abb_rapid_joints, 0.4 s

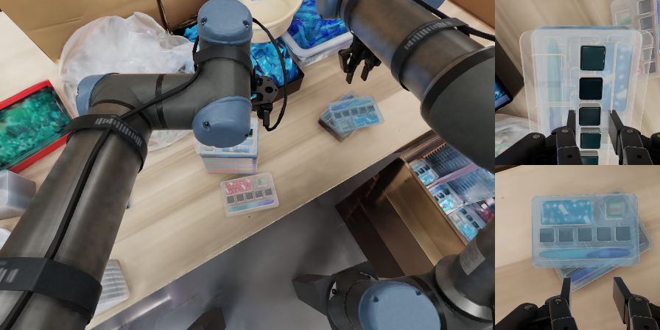R joints -100 -116 -84 -87 89 -185, 548 -461 132, -28 3 -96, 10 99 0, 40. L joints -108 -100 -100 -70 95 90, 477 -45 186, 2 8 -100, -94 34 1, 32. Camera 165 0 760, 34 -11 -93, -33 -95 0
T_ROB_R: MoveAbsJ [-99.7,-116.1,-83.7,-86.6,89.0,-184.6], vmax, fine, tool0;
T_ROB_R: g_MoveTo 40.2;
T_ROB_L: MoveAbsJ [-108.4,-99.8,-100.4,-69.9,94.8,90.3], vmax, fine, tool0;
T_ROB_L: g_MoveTo 31.7;

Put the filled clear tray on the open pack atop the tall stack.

T_ROB_R: g_MoveTo 39.7;
T_ROB_L: MoveAbsJ [-108.6,-100.1,-101.3,-68.4,94.9,90.6], vmax, fine, tool0;
T_ROB_L: g_MoveTo 22.0;
